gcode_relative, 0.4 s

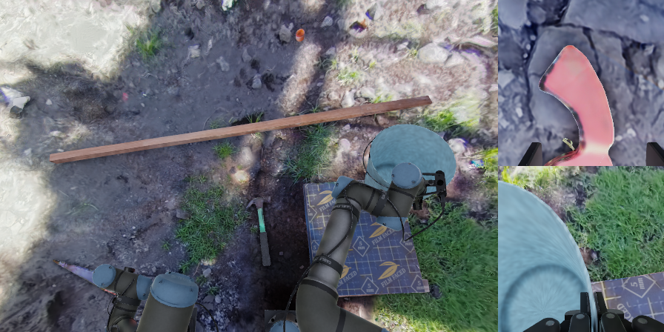R 486 -700 406, 5 -48 -87, -100 4 -7, 7. L 142 436 155, -15 11 -98, -98 13 17, 88. Camera 149 -199 1563, 36 9 -93, 3 -100 -9

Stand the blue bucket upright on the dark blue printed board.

T1 G91 G1 X-75.4 Y67.5 Z-2.8 A-1.5 B-0.2 C0.1 S0.4
T2 G91 G1 X-5.4 Y3.2 Z-36.1
